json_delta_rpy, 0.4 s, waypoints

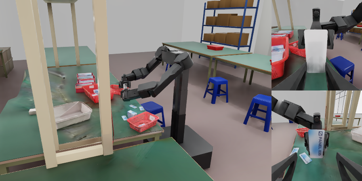R 432 -152 149, 24 97 6, 97 -24 0, 75. L 444 -97 126, -24 -97 6, -97 24 1, 34. Camera 982 1690 807, -32 -88 -34, -94 34 0

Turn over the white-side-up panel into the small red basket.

{"right": {"position": {"x": 6.2, "y": 40.1, "z": -1.6}, "rotation": {"roll": 0.9, "pitch": 0.6, "yaw": -0.7}, "grip": 0.76}, "left": {"position": {"x": -0.2, "y": -0.4, "z": 0.1}, "grip": 0.26}}
